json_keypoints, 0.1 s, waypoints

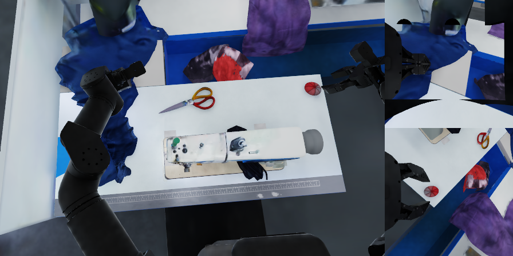R 569 -484 103, 24 24 -94, 70 -71 0, 69. L 699 370 41, 55 7 -83, -78 -31 -54, 0. Camera 240 121 948, 21 -3 -98, -8 -100 1
{"right": {"points": [539.9, -512.0, 216.3, 537.5, -452.0, 103.3, 600.2, -515.3, 103.5]}, "left": {"points": [633.5, 360.7, 141.4, 691.4, 366.4, 35.9, 707.0, 372.6, 46.7]}}

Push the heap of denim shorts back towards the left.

{"right": {"points": [539.9, -511.6, 215.6, 537.1, -450.9, 102.7, 600.5, -515.1, 102.7]}, "left": {"points": [621.7, 362.3, 125.2, 677.8, 369.2, 18.8, 694.1, 375.6, 29.8]}}
